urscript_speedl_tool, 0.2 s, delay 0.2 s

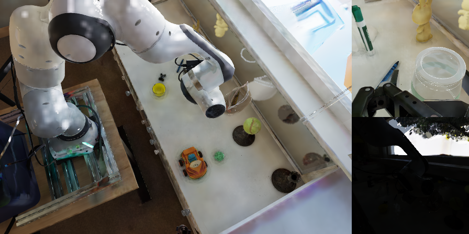R 100 803 613, -9 43 90, 100 3 9, 85. Camera 877, 0 91 40, 100 0 0

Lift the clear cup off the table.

speedl(in_tool([0.001, 0.001, 0.001, -0.01, 0.00, 0.01]), a=5)
rq_move(44)
